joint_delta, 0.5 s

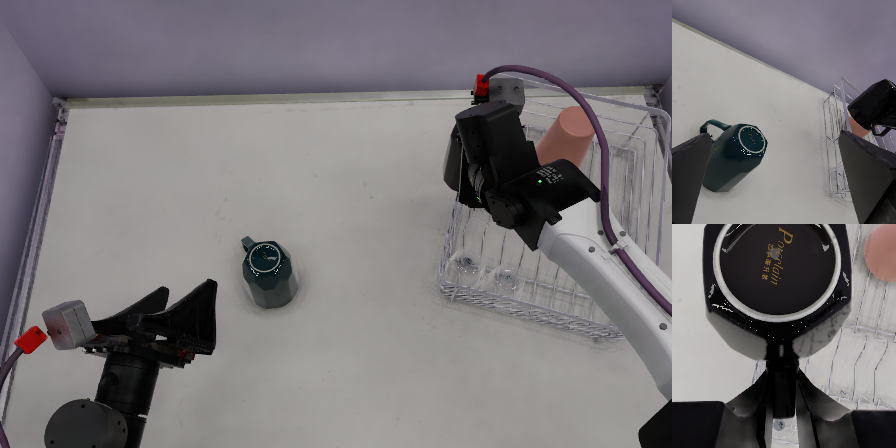R joints 25 107 97 -40 23 20, 455 -155 200, 70 -10 -71, -9 -99 6, 14. L joints -9 30 18 15 0 -38, 281 237 256, 99 -16 5, -15 -77 62, 88. Camera 34 55 929, 44 -1 -90, -3 -100 -1

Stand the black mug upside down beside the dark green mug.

R590378346686285308486
